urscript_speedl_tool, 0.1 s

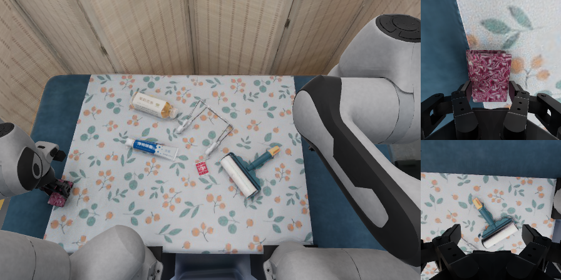R 250 572 265, -1 100 -1, 1 0 -100, 85. L -531 849 162, -5 96 -27, 98 0 -20, 52. Camera 884, -1 92 39, 100 1 0

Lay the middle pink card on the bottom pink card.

speedl(in_tool([0.000, 0.000, 0.000, 0.00, 0.00, 0.00]), a=5) # right
rq_move(0) # right
speedl(in_tool([0.002, -0.014, 0.017, 0.00, 0.00, 0.00]), a=5) # left
rq_move(128) # left
